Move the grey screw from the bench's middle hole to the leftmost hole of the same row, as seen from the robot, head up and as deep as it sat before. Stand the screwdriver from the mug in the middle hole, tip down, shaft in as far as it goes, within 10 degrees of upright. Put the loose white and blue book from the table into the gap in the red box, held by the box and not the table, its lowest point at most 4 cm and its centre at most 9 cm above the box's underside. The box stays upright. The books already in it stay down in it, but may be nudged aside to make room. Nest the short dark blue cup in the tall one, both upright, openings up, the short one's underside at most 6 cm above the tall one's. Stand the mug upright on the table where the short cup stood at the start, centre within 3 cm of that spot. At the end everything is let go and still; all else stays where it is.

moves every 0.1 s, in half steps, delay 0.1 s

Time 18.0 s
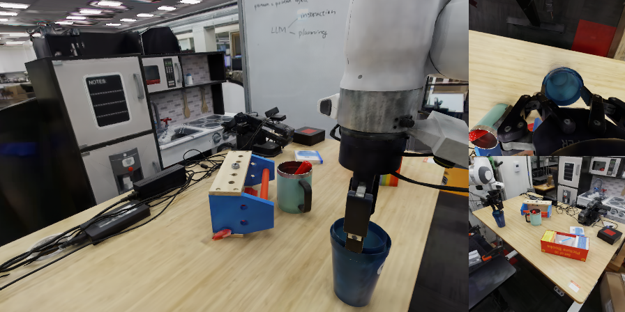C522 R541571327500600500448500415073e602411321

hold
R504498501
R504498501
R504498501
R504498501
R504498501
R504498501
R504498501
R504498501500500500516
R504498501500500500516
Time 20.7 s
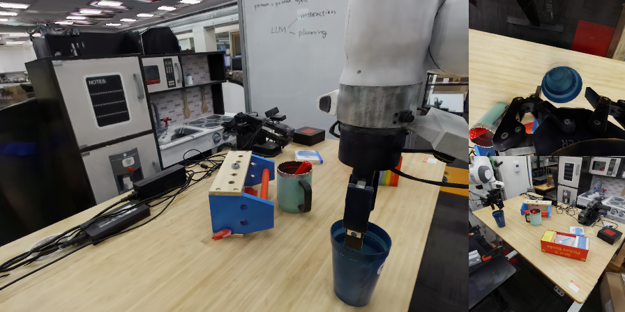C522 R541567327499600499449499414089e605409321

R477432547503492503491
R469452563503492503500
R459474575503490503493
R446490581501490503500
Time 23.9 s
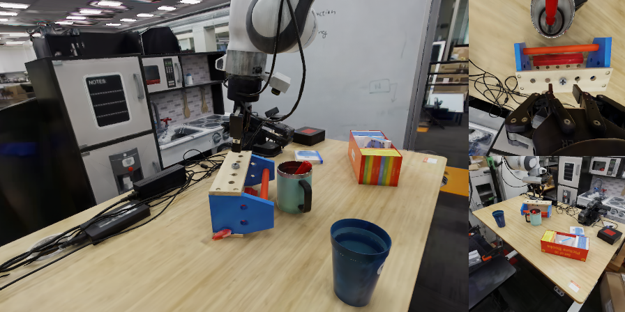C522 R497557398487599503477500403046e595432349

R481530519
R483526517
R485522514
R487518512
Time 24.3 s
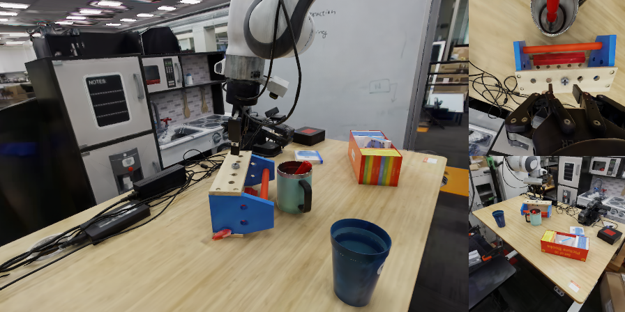C522 R496559399486599502477499403046e595434350

R487518512
R488518511
R488516511
R491514507
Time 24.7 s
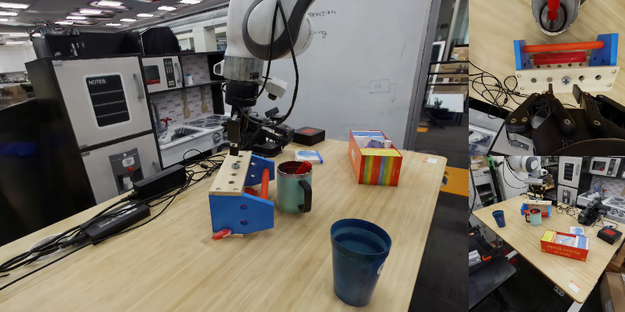C522 R496560399487599502477499403046e594435350

R494508504
R497502503
hold
R502494501
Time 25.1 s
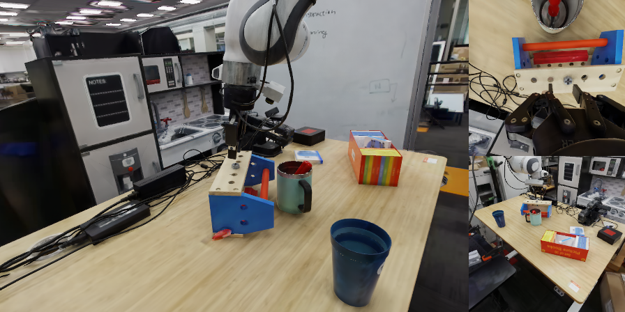C522 R494562400486599502477499403046e593437351

R504496501
R506498502
R506498500
R506498500
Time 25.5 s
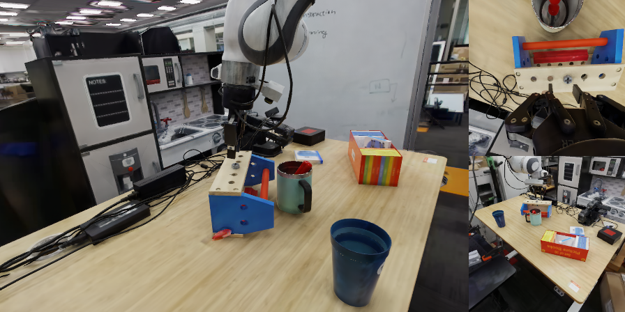C522 R494562400487599502477499403046e593437351

R504496499
R504496499
R504496499
R505492493
R505490487
R504488482
R507492479
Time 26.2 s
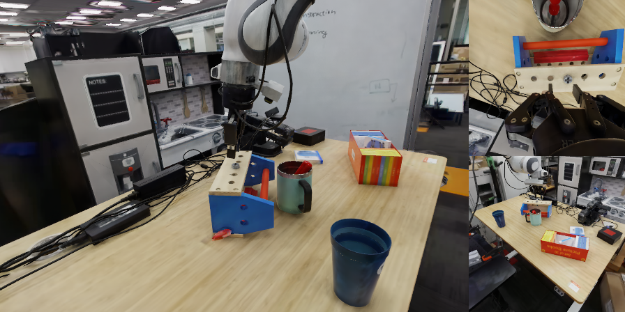C522 R494561400486599503478499402046e593437350

R510498476
R513502475
R512502479
R509500486
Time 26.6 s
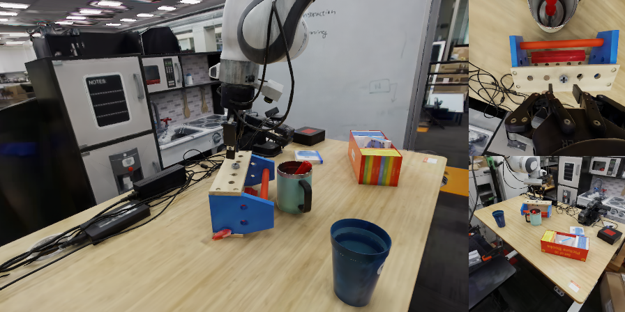C522 R494561397487599502479499402046e592436349

R509498493
R508498494
R508498494
R508498494
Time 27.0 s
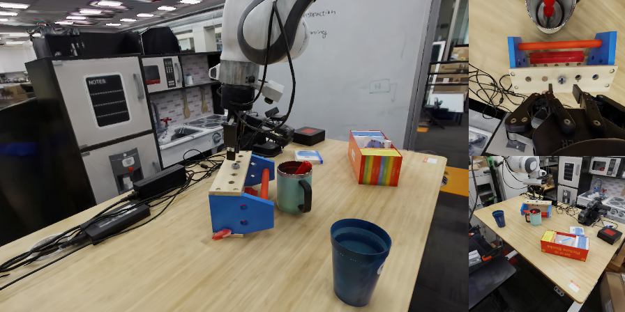C522 R494561396487599502479499402046e592436349

R506496496
R503496499
hold
hold
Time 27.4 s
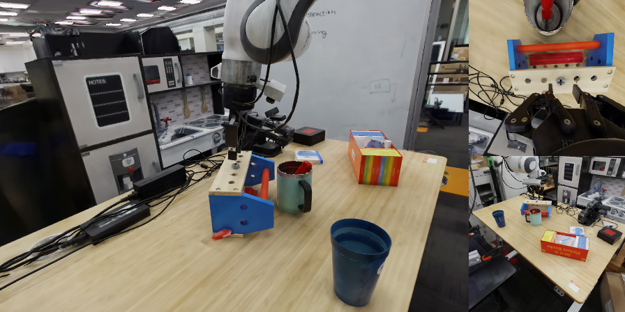C522 R495561396487599503477500403046e593435349

hold
hold
hold
hold
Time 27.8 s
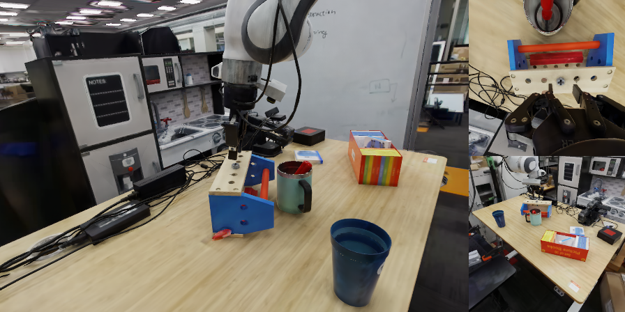C522 R495561396487599503477500403046e593434349

R497512501500490500500
R497522501500482500500
R497524501499480502500
R496528501499484502500
R495532502497490501500
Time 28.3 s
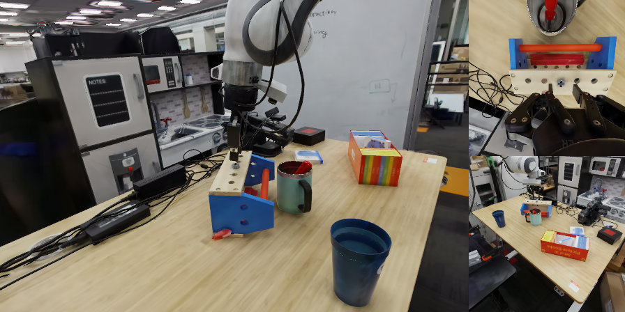C522 R496562396487599503483501401046e593435349

R493532502497492503500
R491532501497494503500
R490532503497494503500
R490528503497494503500
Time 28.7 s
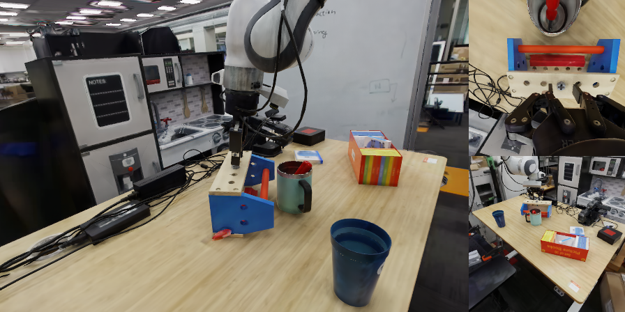C522 R496565395487599503484501401046e592436349

R490522505497494501500
R490516505499494502500
R487512506499494504500
R487512506
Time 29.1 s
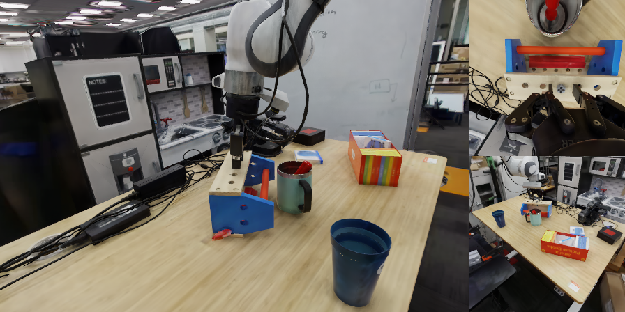C522 R496566395487599503485501401046e592437350

R488512504
R490512505
R489508502
R489504502
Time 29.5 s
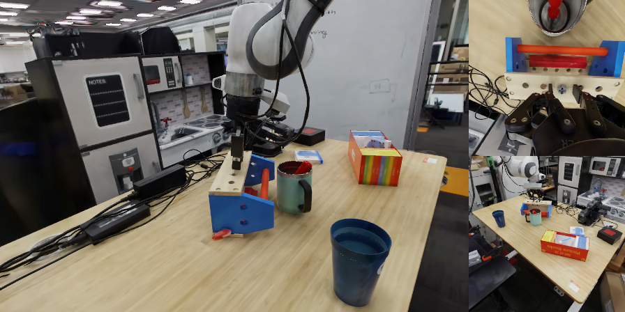C522 R496568396487599503487501401046e592438350

R489500500
R494498500
hold
hold
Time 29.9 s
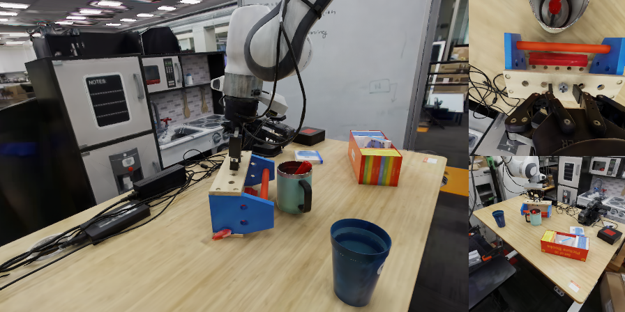C522 R495568396485599502487500401046e592439351

hold
R503500497
R503500497
R503500497
R503500497
R503500497
R503500497
R503500497
R503500497499502497460
R503500497499502497460
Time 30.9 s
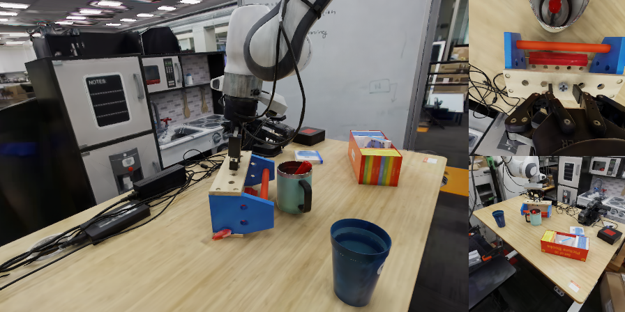C522 R495568396486599502487500401043e592439351

R503500499499502497460
R500498500500502500468
R498498499500502500479
R498498499500500500484
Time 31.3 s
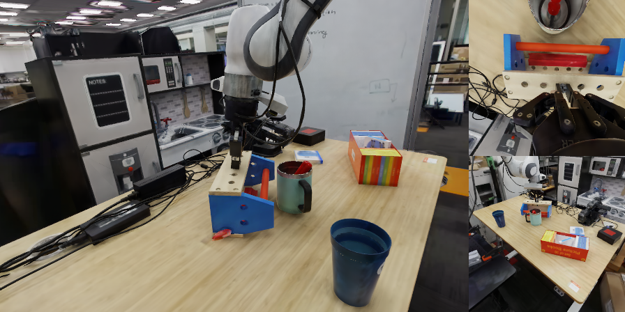C522 R495568396486599501487500401017e592439351

R498498499500500500484
R498498499500500500484
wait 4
R504484499
R510470497
R510454497
R512440496
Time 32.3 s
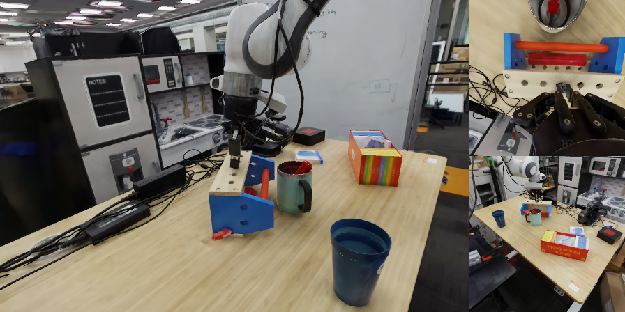C522 R494566396486599502486500401017e592438351

R513430494
R513424492
R512434479
R510446465
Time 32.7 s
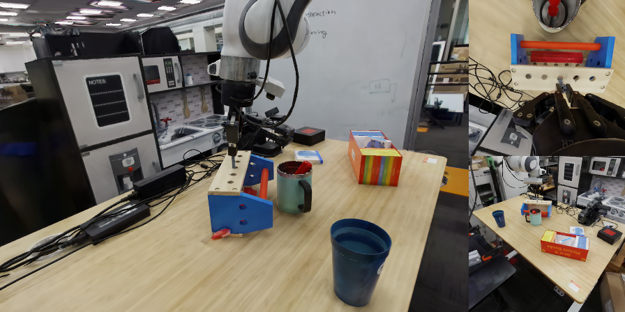C522 R493556396486599502486500401017e594434349

R509468438
R509486420
R510496429
R510498436
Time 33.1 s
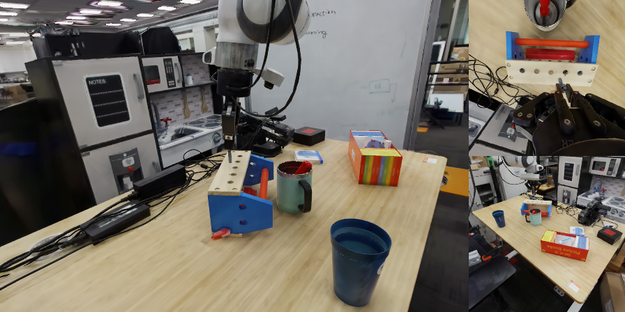C522 R492553387487599501487499401017e594430346

R510498448
R509498455
R509498461
R509498474
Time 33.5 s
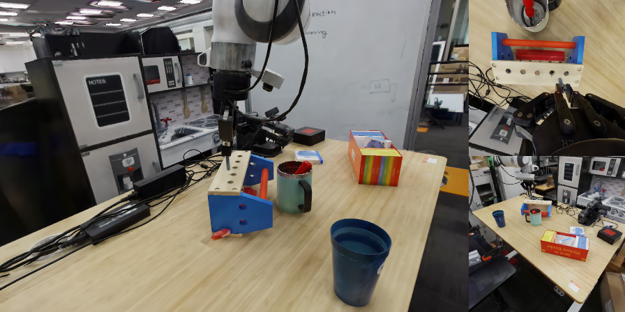C522 R491554380488599500487498401017e594429343

R512502483
R512506489
R513512492
R512514491505502504490
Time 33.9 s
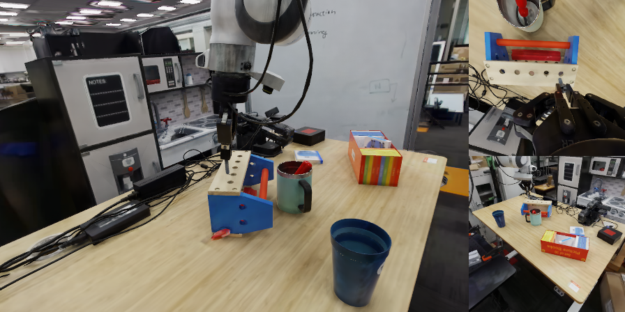C522 R491554377488599499487498401017e593428342

R509516493505502504490
R509518493506502502490
R507514498506502502490
R508512503506500502490
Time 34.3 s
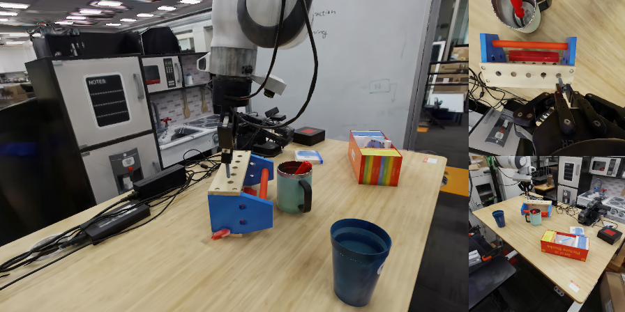C522 R491556376488599499487498401017e593428342

R506510506505500504490
R506510506505500504490
R506510506505500504490
R506508506505500504490
R507508505
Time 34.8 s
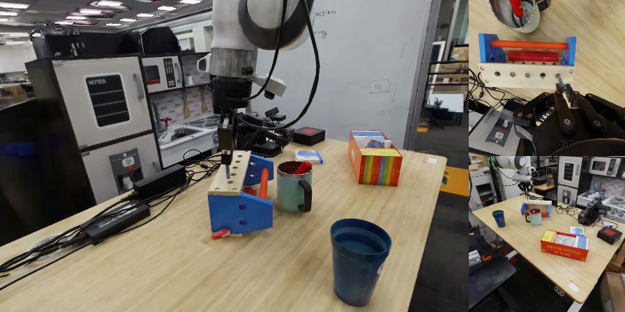C522 R491556376487599500487498401017e593428342

R507504505
R503500503
R502496501
R502496501
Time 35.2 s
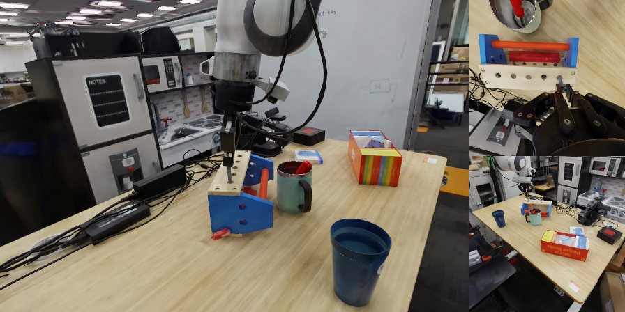C522 R492558376486599501487499401017e593428342

R502496501
R502496501
R502496501
R502496501
R502496501
hold
